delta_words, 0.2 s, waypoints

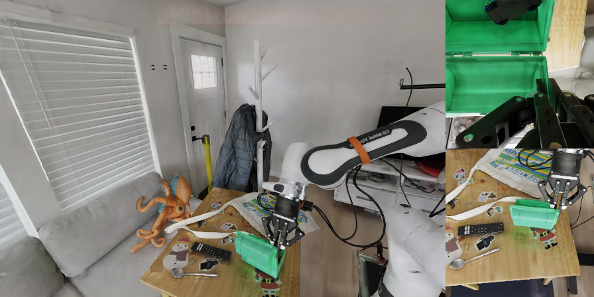R 133 491 403, -33 81 -48, 80 -3 -60, 9. Camera 615, -2 35 94, 100 6 0

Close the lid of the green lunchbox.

R right 6 up 1 away 6 tipnear 11 ccw 2 tipleft 10 close 9
